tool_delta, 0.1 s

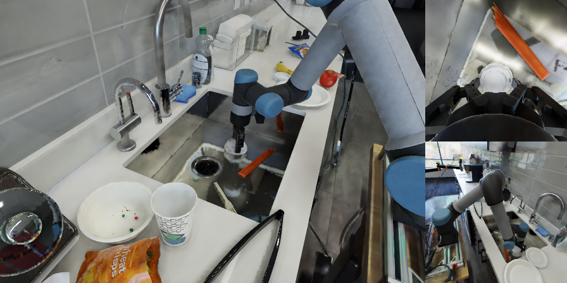R 129 652 827, -1 100 0, 5 0 -100, 79. Camera 512, 3 61 79, 100 -5 0

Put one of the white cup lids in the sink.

R501501504499500500498
